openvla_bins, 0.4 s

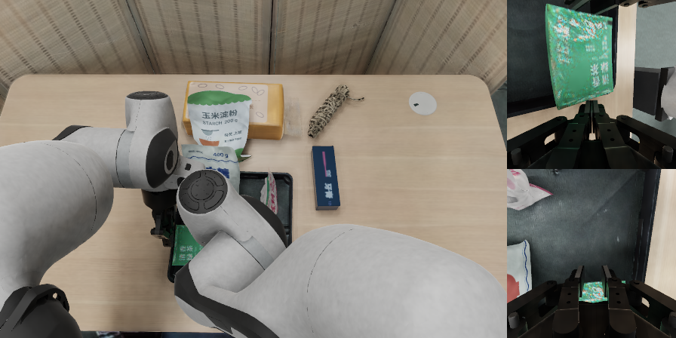R -68 164 802, 0 41 91, -2 91 -41, 22. L -186 151 802, -2 84 53, -4 53 -84, 1. Camera 884, 0 -39 -92

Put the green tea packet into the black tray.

155 136 143 128 129 130 66 155 135 143 129 129 131 0
